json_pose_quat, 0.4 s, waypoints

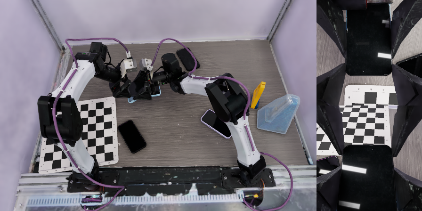R 358 136 123, -18 98 -12, 98 18 -2, 75. L 354 160 149, 11 -71 -69, -98 -17 3, 71. Camera -202 12 948, 50 3 -86, -2 -100 -4
{"right": {"position": [0.358, 0.136, 0.123], "rotation": [0.515, -0.486, -0.568, -0.420], "gripper": 0.075}, "left": {"position": [0.354, 0.160, 0.149], "rotation": [0.260, 0.708, -0.588, 0.292], "gripper": 0.071}}

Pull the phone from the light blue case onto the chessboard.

{"right": {"position": [0.360, 0.135, 0.122], "rotation": [0.514, -0.489, -0.566, -0.420], "gripper": 0.065}, "left": {"position": [0.356, 0.160, 0.160], "rotation": [0.253, 0.708, -0.590, 0.295], "gripper": 0.060}}
